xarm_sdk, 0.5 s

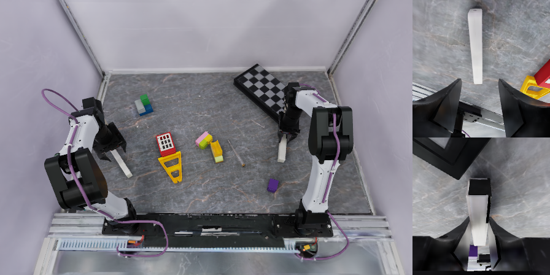R 348 -286 24, -3 0 -100, -20 -98 0, 24. L 250 383 96, 12 10 -99, 60 -80 0, 56. Camera -161 7 953, 49 3 -87, 1 -100 -3
right.set_servo_cartesian([348.4, -285.7, 24.0, 179.9, 1.5, -11.5])
right.set_gripper_position(245)
left.set_servo_cartesian([250.3, 383.2, 96.3, -179.8, -8.8, 37.1])
left.set_gripper_position(571)

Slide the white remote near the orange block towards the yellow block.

right.set_servo_cartesian([349.4, -285.5, 53.6, 179.9, 1.5, -11.5])
right.set_gripper_position(148)
left.set_servo_cartesian([250.3, 383.2, 96.4, -179.8, -8.9, 37.1])
left.set_gripper_position(565)
